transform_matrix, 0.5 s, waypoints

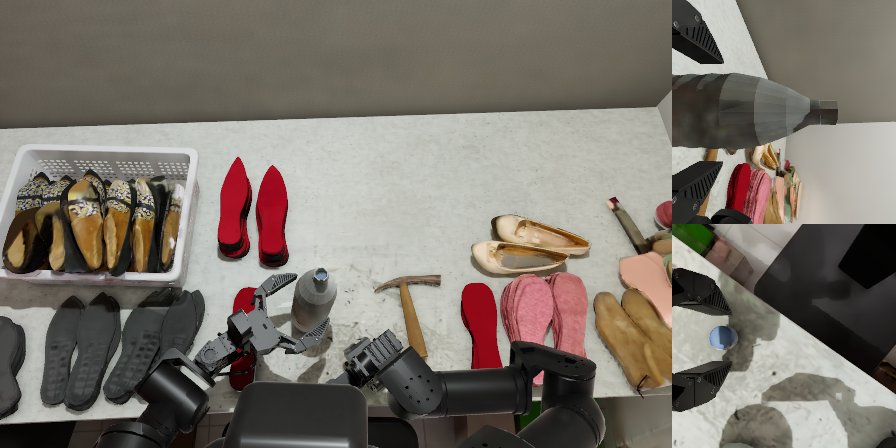R 222 -105 27, 0 0 -100, 76 64 0, 58. L 357 -2 174, 63 -76 -17, -77 -63 -6, 108. Camera 67 -48 1188, 41 1 -91, 3 -100 0
right matrix: -0.645 0.764 0.002 0.222 0.764 0.645 0.001 -0.105 -0.001 0.002 -1.000 0.027; gripper: 0.058
left matrix: 0.063 -0.774 0.630 0.357 -0.174 -0.630 -0.757 -0.002 0.983 -0.061 -0.174 0.174; gripper: 0.108

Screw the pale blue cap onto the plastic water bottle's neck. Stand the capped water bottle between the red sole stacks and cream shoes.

right matrix: -0.643 0.766 -0.001 0.222 0.766 0.643 -0.004 -0.105 -0.003 -0.003 -1.000 0.021; gripper: 0.018
left matrix: 0.061 -0.773 0.632 0.366 -0.173 -0.631 -0.756 -0.011 0.983 -0.063 -0.172 0.173; gripper: 0.068
